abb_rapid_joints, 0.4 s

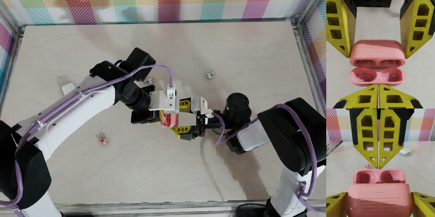R joints 20 114 31 75 -65 -7, 287 -39 106, 8 99 -6, 100 -8 1, 60. L joints -36 107 88 -55 24 55, 289 8 130, -5 -48 -87, -100 8 2, 0. Camera -6 2 812, 42 -1 -91, -3 -100 -1
T_ROB_R: MoveAbsJ [20.1,113.5,31.3,74.6,-65.0,-6.7], vmax, fine, tool0;
T_ROB_R: g_MoveTo 60.2;
T_ROB_L: MoveAbsJ [-36.2,106.8,87.8,-55.1,24.4,54.9], vmax, fine, tool0;
T_ROB_L: g_MoveTo 0.0;

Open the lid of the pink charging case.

T_ROB_R: MoveAbsJ [20.2,113.6,31.3,73.6,-64.5,-6.6], vmax, fine, tool0;
T_ROB_R: g_MoveTo 19.6;
T_ROB_L: MoveAbsJ [-36.2,106.2,87.7,-55.3,24.0,55.0], vmax, fine, tool0;
